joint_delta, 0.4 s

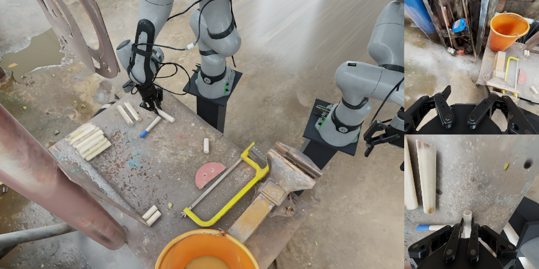R joints -26 4 -15 -162 39 149 22, 240 -477 18, 6 34 -94, -98 19 0, 22. L joints 3 -63 7 -160 3 124 7, 348 358 396, 47 0 -88, -2 -100 -1, 90. Camera 876 62 1100, -47 -23 -85, -44 90 0

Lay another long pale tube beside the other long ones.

R451419444539364414642478
